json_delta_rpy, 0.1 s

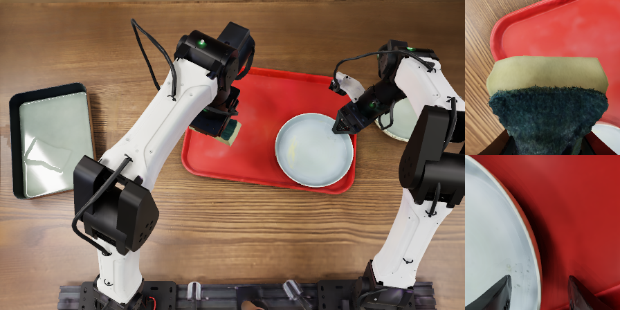R 386 -233 24, -13 41 -90, 61 -69 -40, 40. L 337 63 163, -1 0 -100, 90 -44 -1, 36. Camera 35 32 896, 31 0 -95, -1 -100 0

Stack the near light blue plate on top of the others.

{"right": {"position": {"x": 0.7, "y": 0.4, "z": -0.5}, "rotation": {"roll": 0.0, "pitch": -0.2, "yaw": -0.2}}, "left": {"grip": 0.33}}
